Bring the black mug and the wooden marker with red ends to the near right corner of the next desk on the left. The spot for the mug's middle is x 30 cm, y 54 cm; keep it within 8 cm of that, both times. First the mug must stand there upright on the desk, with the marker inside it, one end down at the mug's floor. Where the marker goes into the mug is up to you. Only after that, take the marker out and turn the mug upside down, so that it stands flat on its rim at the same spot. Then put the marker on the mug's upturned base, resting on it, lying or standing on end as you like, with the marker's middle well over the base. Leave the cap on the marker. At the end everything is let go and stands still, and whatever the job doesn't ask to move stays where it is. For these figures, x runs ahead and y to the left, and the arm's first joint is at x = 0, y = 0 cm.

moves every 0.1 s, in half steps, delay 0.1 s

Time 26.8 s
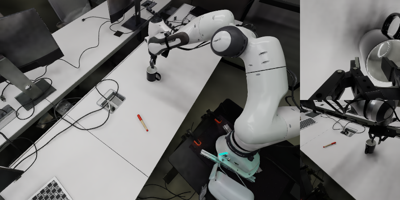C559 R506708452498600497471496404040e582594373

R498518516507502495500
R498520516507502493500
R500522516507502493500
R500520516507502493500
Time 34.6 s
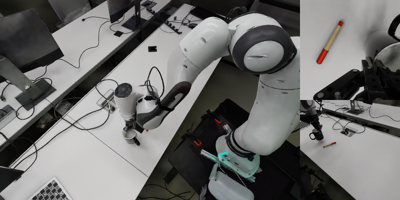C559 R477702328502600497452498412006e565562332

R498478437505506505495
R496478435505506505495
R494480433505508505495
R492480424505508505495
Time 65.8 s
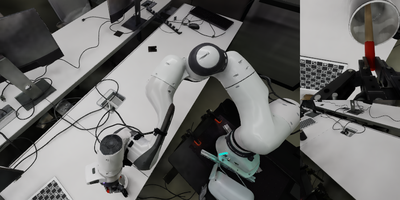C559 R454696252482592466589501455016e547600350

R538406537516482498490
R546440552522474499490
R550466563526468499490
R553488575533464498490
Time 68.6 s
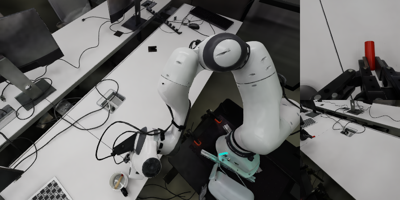C559 R474718301468587537580503560016e552583345

R513524490506492499490
R513524490504492499490
R514524488504492499490
R514522486
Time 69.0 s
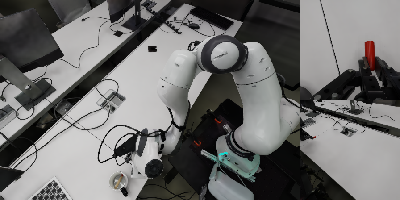C559 R475720302467586539578502563016e551583344

R514518484
R514514482
R512512481
R512510481
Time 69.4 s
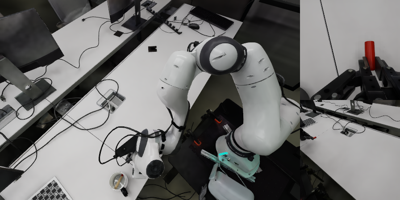C559 R475721302466585540576501565016e551584344

R510508481
R508504485
R503500490
hold
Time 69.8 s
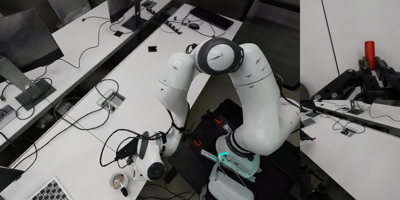C559 R476723300466585539576500565016e550586344

R500496502
R499496506
R501498504
hold
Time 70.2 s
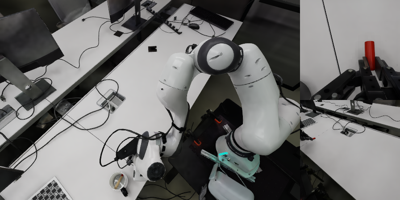C559 R476722300466586539576500565016e550586345

hold
hold
hold
hold
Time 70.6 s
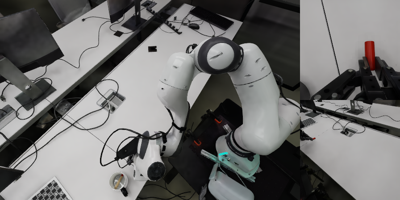C559 R477722300466586539576500565016e550586345

hold
R498510500
R498518500
R498530500
R500538502
R498540504
R494538501
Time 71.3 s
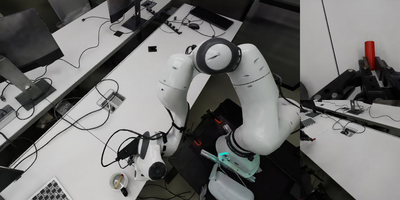C559 R477725300466586538575501566016e550588346

R492530501
R490524501
R490518501
R490516503
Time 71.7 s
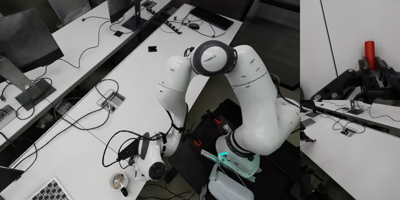C559 R478728300466586538575501566016e549590347

R492514503
R492512503
R492512503502502500519
R492510503502502500519
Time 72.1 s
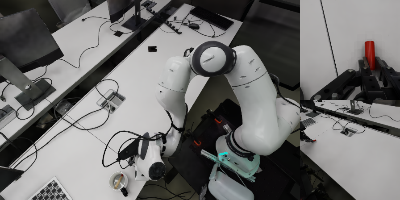C559 R477728300466586538575501566016e548591346

R492510503502502500519
R494510501502502500510
R496506499
R498504500
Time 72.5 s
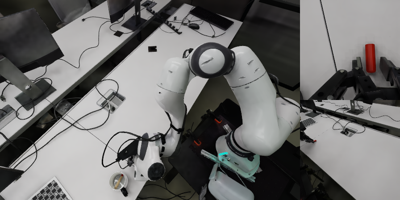C559 R476729300466586539576500565035e547591346

hold
hold
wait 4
R502486500489500489500
R502472500478500479500
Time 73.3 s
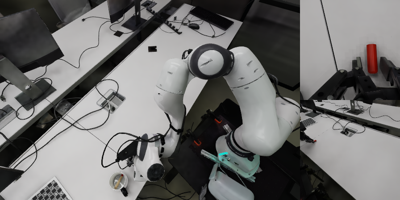C559 R476730300467586539576500565035e547592346

R500466500467500472500
R494464503461498471500
R493470505459496471500
R494476501457494470500
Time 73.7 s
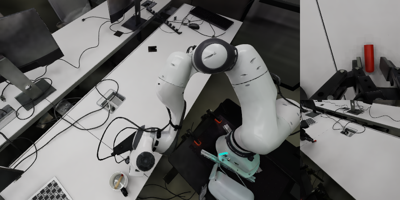C559 R477727301480594528578498563035e551591350

R495484495455494470500
R491488489455494470500
R490492487453494470500
R486492484453494470500
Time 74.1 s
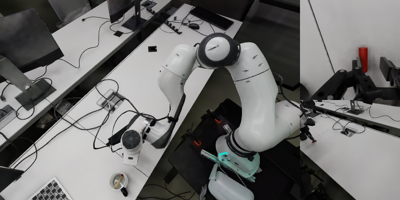C559 R477725303496599510578497563035e556593357

R486492486453496470500
R487492488453496470500
R487490488453496470500
R487490490453496470500
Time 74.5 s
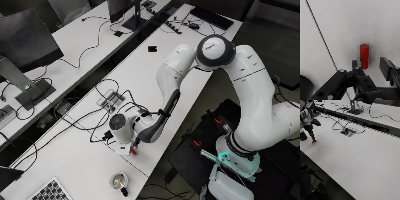C559 R477724303512599491578497563035e558601362

R487488490453496470500
R485486490451496472500
R483486492451496472500
R483486494451496472500
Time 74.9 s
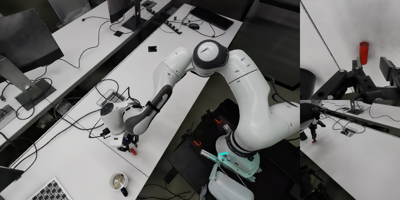C559 R477724303526593474578496563035e558610364

R483488492462496481500
R481490490475496491500
R486490486484496498500
R489486489490494499500
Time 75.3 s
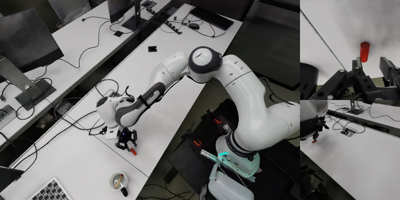C559 R476723304536584459578497563035e556619365

R491484493492494501500
R492484497492494501500
R492486499494496501500
R496492499
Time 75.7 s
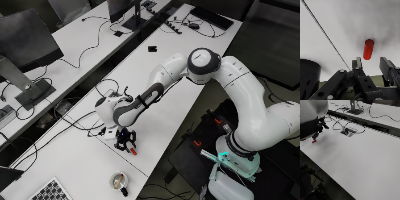C559 R475722302537582457577499564035e555620364

hold
hold
hold
hold
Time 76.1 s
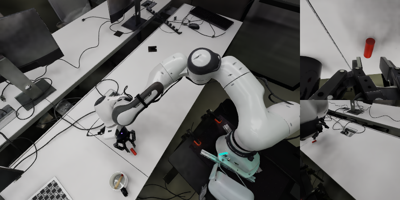C559 R474721302537582456576500565035e555620364

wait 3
R504510501
R506522499502498500500
R506532499
R506540501
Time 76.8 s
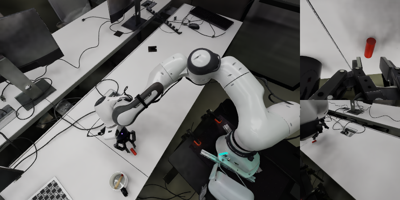C559 R475722302538581456576500565035e555621364

R501540504e487500488
R497538506e487496488
R493530505
R493522505
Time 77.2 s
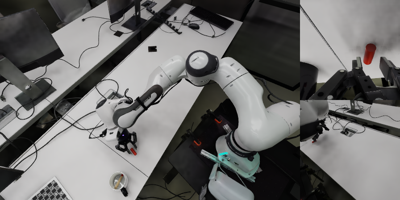C559 R476727301539581456575499566035e554622363

R493516505
R493512505
R495510505
R496510503e491480491
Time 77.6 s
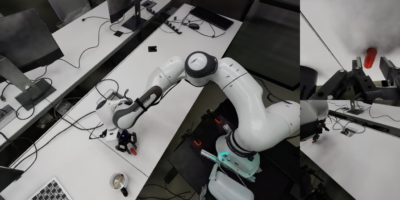C559 R476728302539581456575499566035e553623362

R496510503501500504466e491480491
R495510505504500502466
R499504510504498502469
R499498508504498502479
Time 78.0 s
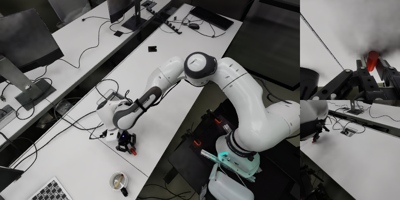C559 R475729301538581455576500565022e553623362

R501496508504498501485
R503498504502500500485
R504500499500500500485
R506502497
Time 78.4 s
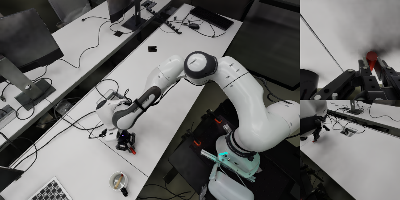C559 R474729303538582457575500566016e552620361

R507502495
R505500495
R502500496
R500478500511502511490
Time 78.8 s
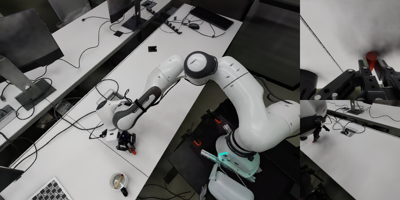C559 R475729302538582457575500566016e552619361

R498458504524502521490
R501450510537502529490
R504444517546504532490
R505452521550504533490
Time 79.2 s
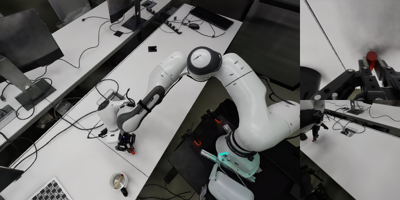C559 R473726302529589464576502565016e554613362

R505462523550506533490
R503470525550508535490
R500478528550508535490
R498480530550510535490
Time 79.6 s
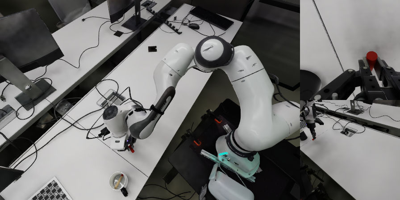C559 R473722304513598485577500564016e557599360

R492480527550510537490
R487476525550510539490
R483472522550508539490
R481470522548508538490
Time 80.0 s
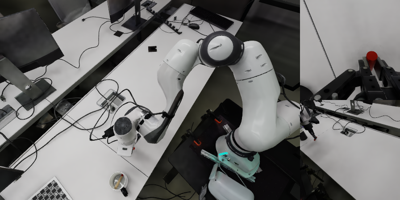C559 R474722308499600505579498561016e557589355

R479470520547508540490
R478472517547508540490
R478476513547508540490
R478482511547510540490
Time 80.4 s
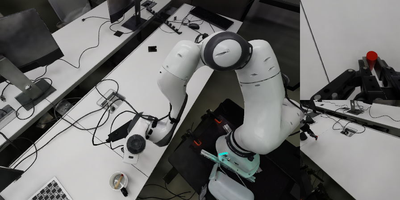C559 R473720312482593531581497559016e554581345

R475486505547508542490
R476492499547508542490
R476498495545508540490
R475498489532506532490
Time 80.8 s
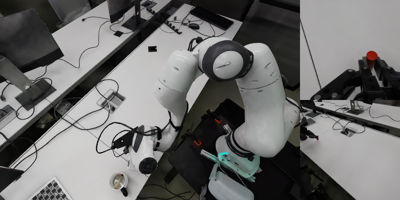C559 R473720315470579553584495555016e549579335

R474502485530504532490
R472510486532504534490
R476516485524502529490
R477520477513502524490
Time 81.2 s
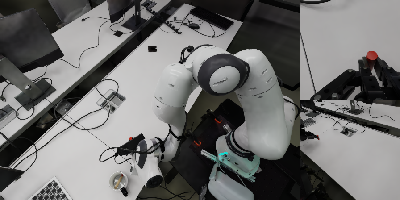C559 R473719317463563568585494552016e544580327

R473516474504500517490
R468510480498500514490
R468508482496500514490
R472510480496500512490
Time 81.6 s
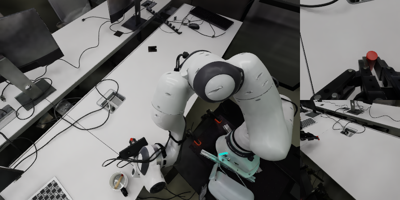C559 R473720316461559571585494552016e541583324

R480512481497500510490
R488510482497500506490
R494506485
R497500492
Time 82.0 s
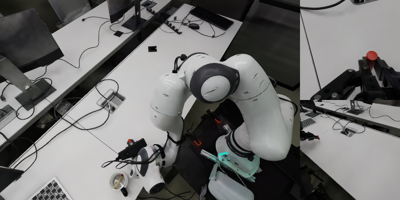C559 R470721314458557570585499552016e540585324

R499496496
R500494500
R502496502
R503496504
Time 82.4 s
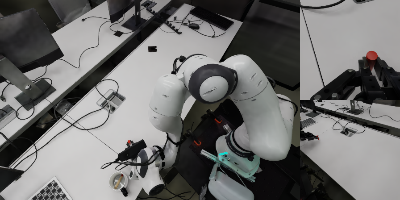C559 R470721313458557570586500552016e539586325

R503496504
R503496504
R503496504
R503496504
R503496504
R502496502
R502496500
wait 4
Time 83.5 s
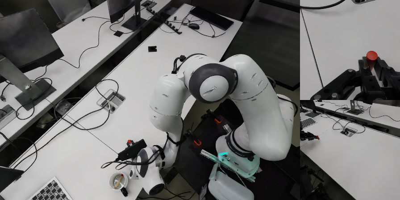C559 R470721314458557570586500552016e539586325

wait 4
R500510500
R502518500
R500520500
R500524500
R500526500
R498526500
R498526500
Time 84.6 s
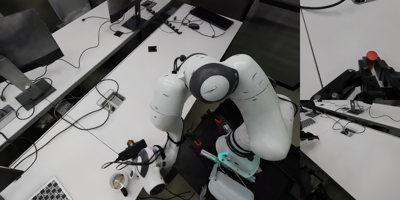C559 R470721314458557570585500552016e539586325

R496526499
R496524499
R494524499
R494522501
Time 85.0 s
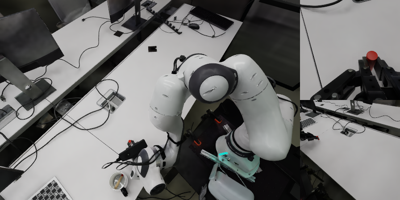C559 R471722314458558570585499552016e539586325

R494522501
R494522501500500500521
R494520499500500500521
R494520499500502500521
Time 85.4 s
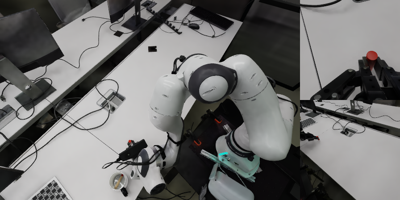C559 R471722314458558570585499552020e539587325

R492514497500502502512
R492508497
R496502498
hold
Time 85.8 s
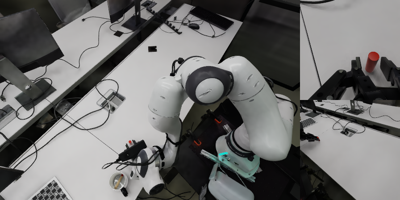C559 R470725313458558570585499552037e538589325

R502496502
R502494502
R502494502
R502496502
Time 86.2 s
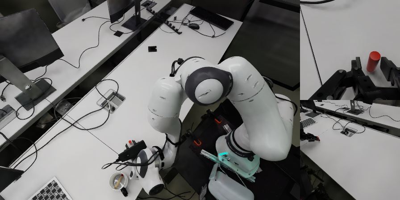C559 R470725313458558570586500552037e538589325

R502496500
R502472500
R502448500
R501430494496502498500
R505418489491504495500
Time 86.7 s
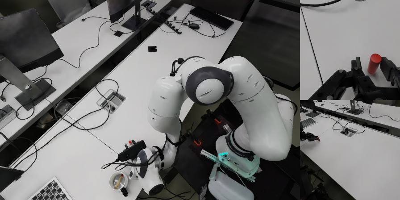C559 R469723313457557570586501551037e538588325

R508418481483508490500
R511426475477510487500
R509436465470514484500
R507446459464518481500
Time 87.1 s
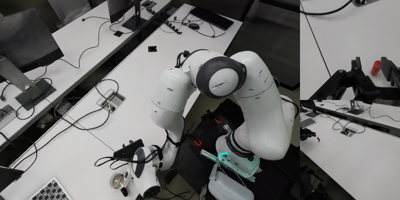C559 R468713310462563568589503546037e543581326

R502454450458520481495
R495458445456520480495
R491460442454520480493
R489460442452520482500
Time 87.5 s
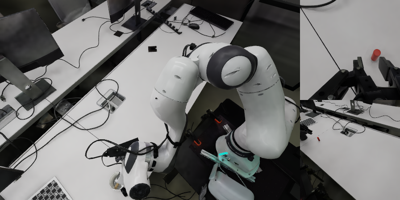C559 R468707302475577559594504535032e547577329

R488460440452520482500
R486462438452520482500
R485468431450522483500
R483476425449522485500
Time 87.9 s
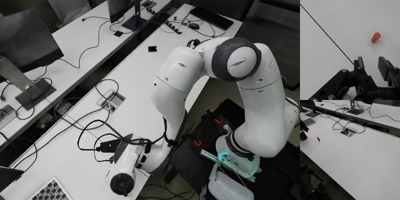C559 R467701294487589544598503522030e549576332

R480486419447522487500
R479492415447522491500
R475498408446522493500
R474502404446524495500
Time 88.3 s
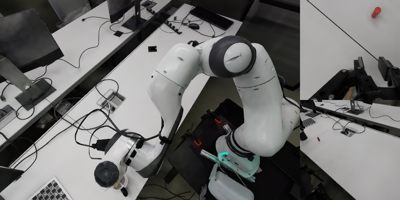C559 R466699283496597525600502509030e549579336

R476504406448526497500
R477502414454524500500
R479500427460522501500
R482494449470516500500
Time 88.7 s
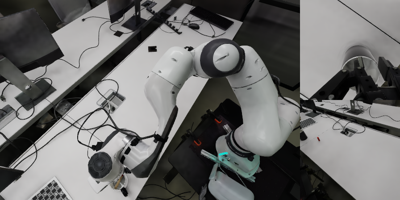C559 R463701271499600505600502497030e547585339

R483490458474512501500
R482488463476512501500
R482486463478510501500
R484486468478510501500
